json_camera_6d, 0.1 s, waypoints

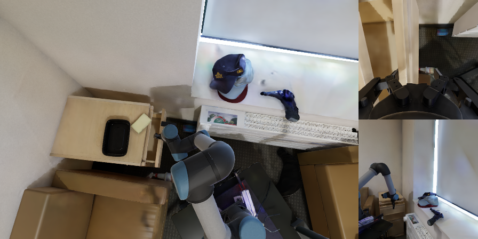R -96 125 1332, -17 22 96, 98 15 14, 85. Camera 1226, 0 -24 -97
{"arm": {"position": [-0.096, 0.125, 1.332], "rotation": [0.107, -0.964, 0.245, 0.979, 0.145, 0.144], "gripper": 0.085}}

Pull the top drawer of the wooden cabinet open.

{"arm": {"position": [-0.059, 0.128, 1.329], "rotation": [0.087, -0.959, 0.269, 0.970, 0.143, 0.196], "gripper": 0.085}}
